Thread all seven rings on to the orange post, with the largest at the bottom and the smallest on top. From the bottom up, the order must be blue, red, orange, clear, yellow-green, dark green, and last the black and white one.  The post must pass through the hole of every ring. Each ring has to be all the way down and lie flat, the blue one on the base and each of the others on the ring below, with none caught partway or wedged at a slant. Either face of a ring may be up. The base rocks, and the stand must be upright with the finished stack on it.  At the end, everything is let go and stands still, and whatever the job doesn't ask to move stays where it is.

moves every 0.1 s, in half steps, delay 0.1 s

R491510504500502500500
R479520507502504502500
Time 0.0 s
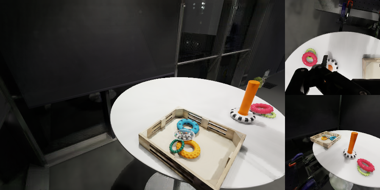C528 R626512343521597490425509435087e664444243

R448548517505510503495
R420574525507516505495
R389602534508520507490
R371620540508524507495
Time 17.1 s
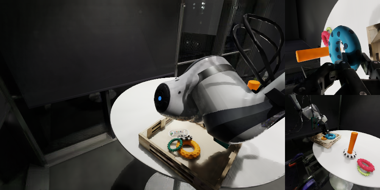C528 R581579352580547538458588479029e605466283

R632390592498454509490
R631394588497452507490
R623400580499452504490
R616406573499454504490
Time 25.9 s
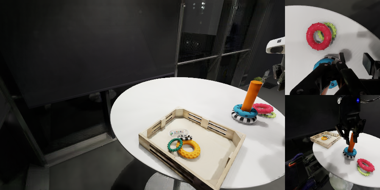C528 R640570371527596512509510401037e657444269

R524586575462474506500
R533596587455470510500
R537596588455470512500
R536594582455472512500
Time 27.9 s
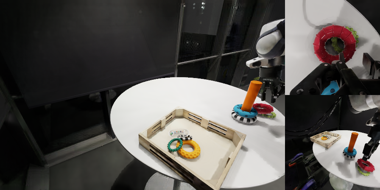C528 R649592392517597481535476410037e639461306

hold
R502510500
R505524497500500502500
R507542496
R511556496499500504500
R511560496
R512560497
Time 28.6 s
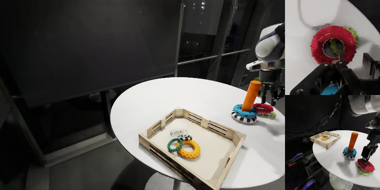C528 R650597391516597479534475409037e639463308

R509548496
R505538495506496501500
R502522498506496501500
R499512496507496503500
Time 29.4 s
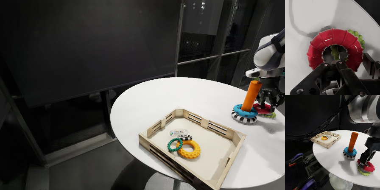C528 R651605390515596478534474410037e638466311

R501502496
R499500494
R499496494
R497494497
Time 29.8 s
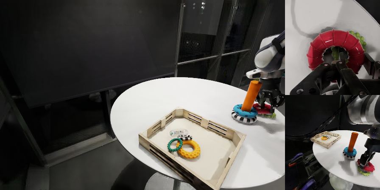C528 R652606390515597480536476410037e638466311

R498492498
R500494498
hold
hold
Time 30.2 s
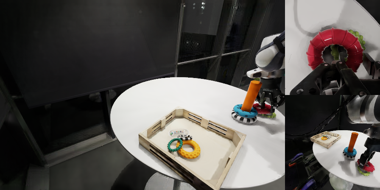C528 R652605390514597481536477410037e639465310

hold
hold
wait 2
R500502502500500498469
R500502502500500498469
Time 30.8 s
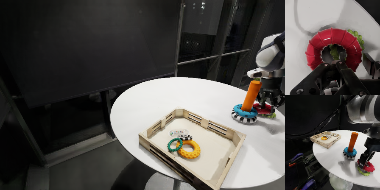C528 R652605389514597481536477410036e639465310

R500502502500500498471
R500502502500500498477
R500502502500500498477
R500500502500500498477
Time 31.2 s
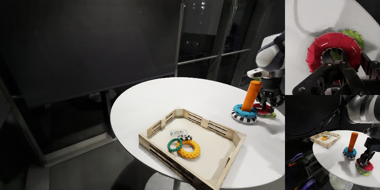C528 R652605389514597481536477410029e639465310

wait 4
R500488502
R500474502
R500442502
R502412500
R501404485500508498490
R500408469502512500490
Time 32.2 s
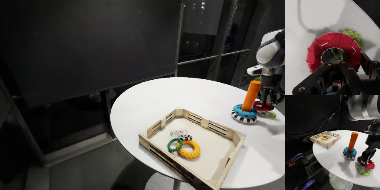C528 R651600390515597481537477410029e640463308

R495436429506526499490
R491464390508536498490
R478482347512552497490
R463488326518562496490
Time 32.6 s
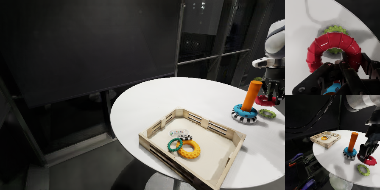C528 R650592384514597482524479405029e642456299

R428488327522570499490
R396486338523576501490
R363484368523576503490
R347484396524576505490
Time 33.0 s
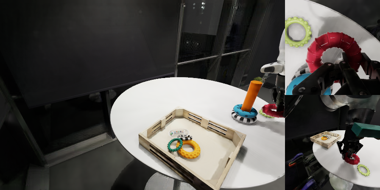C528 R640592362512598486489487401029e646448285

R336486423522574506490
R334490439519574504490
R334494450516574507490
R333496454514574507490
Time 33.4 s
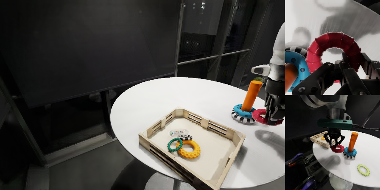C528 R614590351507599493454497411029e646446276

R342498458512570508490
R351500464512566508490
R374504476509558506490
R392508484505550505490
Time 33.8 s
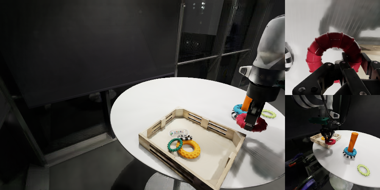C528 R590589343503600498427501431029e641446274

R427522495503536503490
R451534502501526504490
R475540507500516502490
R487540507500510502490
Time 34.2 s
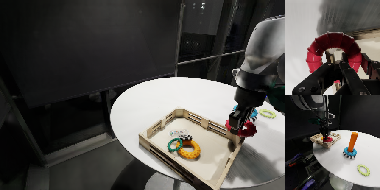C528 R579591341501600500417501444029e636447275

R491528506500506502490
R491516506
R491508504
R491502504
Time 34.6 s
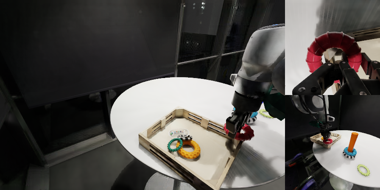C528 R579595341501600501416501446029e633448277

R491502504
R492502502
R494502501
R496504501
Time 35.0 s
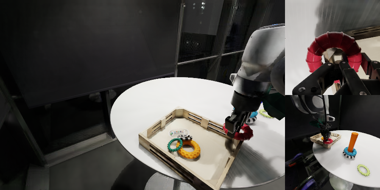C528 R578595342500600501416500447029e633448278

hold
hold
hold
hold
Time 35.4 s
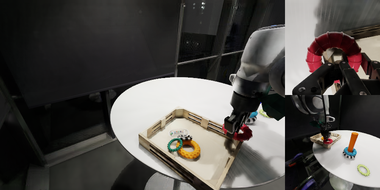C528 R578596342500600501415500447029e633449278

hold
hold
R500498500500500500519
R500498500500500500519
R500498500500500500519
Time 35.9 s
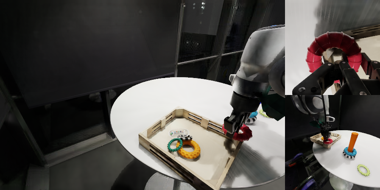C528 R578596342500600501415500447032e632449278

R502498500500500500512
hold
hold
hold
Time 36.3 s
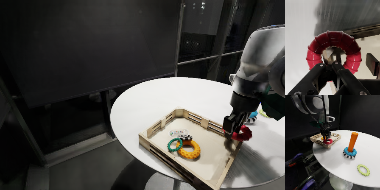C528 R577596342500600501415500447048e633449278

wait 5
R500486502501500496500
R499472504502500491500
R497466505509500484500
R497466505511500477500
R498474500519500465500
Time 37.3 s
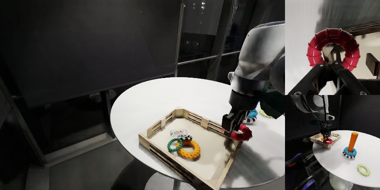C528 R577593342503600503415504447048e633448277

R500484498523500456500
R498492498531500444500
R495498503536500439500
R492504510541502434500
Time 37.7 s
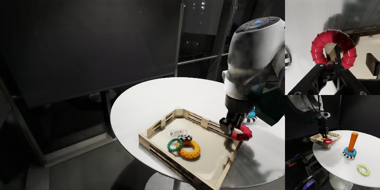C528 R576590340524596515419528449048e630449275

R491510516543502432500
R490514521545500431500
R489518523543500432500
R489518525540500438500
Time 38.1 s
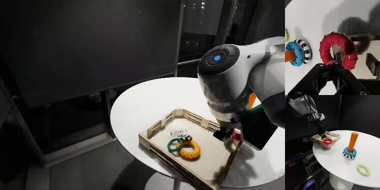C528 R576590338552579532433561458048e616455273

R487516525537500445500
R489512527531500454500
R491508524525500462500
R500506529519500473500
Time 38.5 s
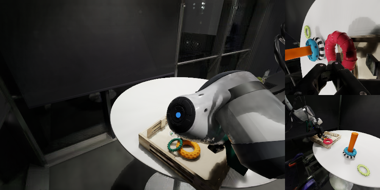C528 R575593338570558542451582469048e601465272

R509506533514500481500
R515504534510500488500
R521502532506500491500
R516498527505498493500
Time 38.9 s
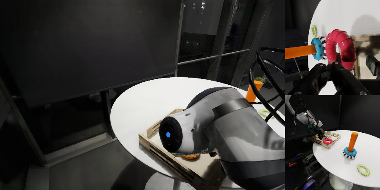C528 R576595340574550545458587473048e595470272

R509496523505498495500
R506496517503498495500
R505496515
R505496515
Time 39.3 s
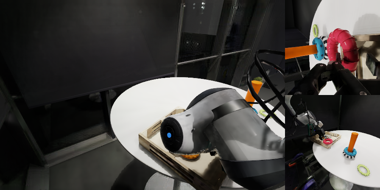C528 R577595341575549545459587474048e595471272

R505496515
R505498513
R504498509
R501498504
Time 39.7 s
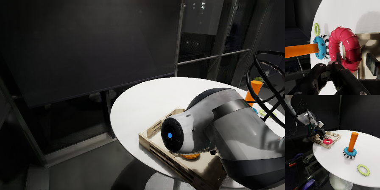C528 R578595343575548546460588474048e595471273

hold
R496500499
R495500497
hold
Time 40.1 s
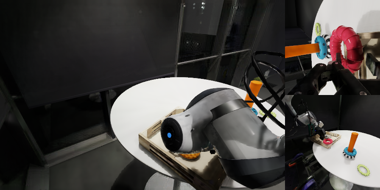C528 R578595343575547546461588475048e595472273

hold
hold
hold
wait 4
R500500500500500500460
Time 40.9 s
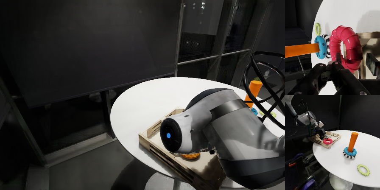C528 R578595343575547546461588475048e595472273

R502500500500500500460
R502500500500500500461
R502500500500500500471
R500500500500500500479
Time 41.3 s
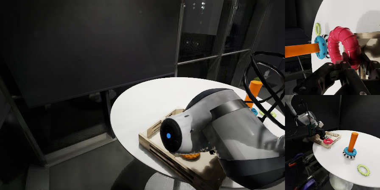C528 R578595343575547546461588475027e595472273

R500500500500500500479
R500500500500500500479
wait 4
R500486500
R500472500
R508438509
R516408519500502502490
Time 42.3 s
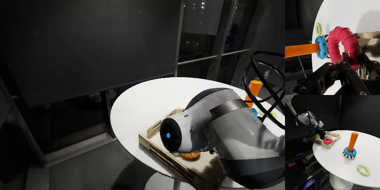C528 R578594343576546546461589475027e595471273

R543388546498506502490
R568380571497508503490
R595380592495510503490
R611382599492510502490
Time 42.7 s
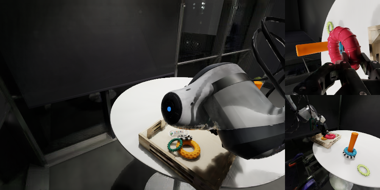C528 R582580351577545544460589480027e601465274

R615386600492510502490
R610386595492510502490
R603392588492508502490
R595398582494508501490
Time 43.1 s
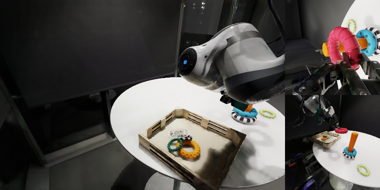C528 R598562369580546538458589482027e612458278

R578412569494506499490
R562424560494504499490
R540446543
R524462528
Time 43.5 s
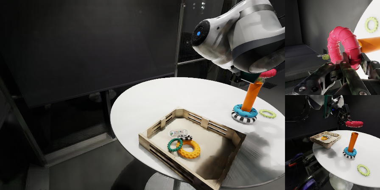C528 R611550381582547533456588484027e620454280

R511476512
R503486503
R500490500
R500490500
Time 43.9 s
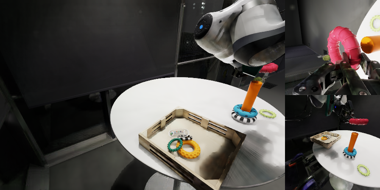C528 R613547384582547532456588484027e621454281

R500490500
R500490500
R500490500
R502492500
R502494498
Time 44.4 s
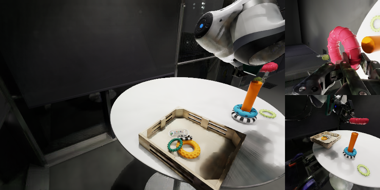C528 R613546384582547533457588482027e622454281

R502498498
hold
R500504498
R502504498
